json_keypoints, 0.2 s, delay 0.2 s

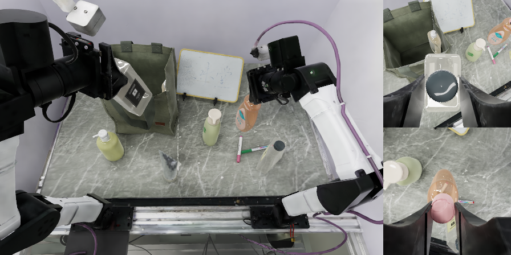R 329 -197 288, 60 19 -78, 34 -94 3, 30. L 226 183 485, 79 -45 -41, -48 -88 4, 45. Camera -126 34 852, 51 -4 -86, -1 -100 4
{"right": {"points": [258.0, -220.2, 381.6, 320.9, -173.7, 287.3, 338.0, -220.6, 288.8]}, "left": {"points": [130.4, 237.3, 534.5, 210.2, 155.0, 486.6, 240.9, 211.6, 483.8]}}

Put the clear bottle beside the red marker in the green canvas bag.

{"right": {"points": [216.7, -202.6, 373.8, 271.6, -157.6, 276.5, 282.3, -174.5, 276.8]}, "left": {"points": [192.0, 221.3, 539.5, 292.6, 171.5, 495.7, 299.5, 190.2, 495.0]}}
